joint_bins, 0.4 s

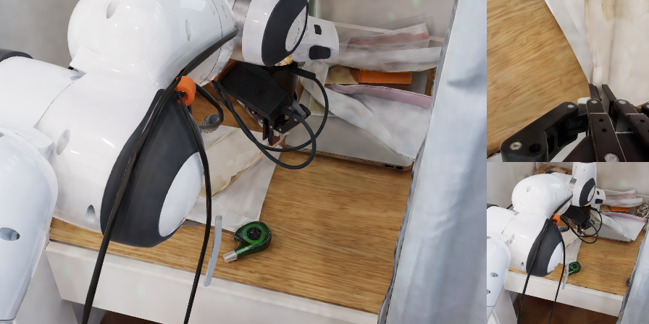R joints 4 57 8 -63 -7 121 22, 763 117 89, 1 1 -100, 17 99 1, 8. Camera 52 -303 860, 59 39 -71, 55 -84 -1

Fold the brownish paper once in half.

145 163 127 186 128 105 138 0
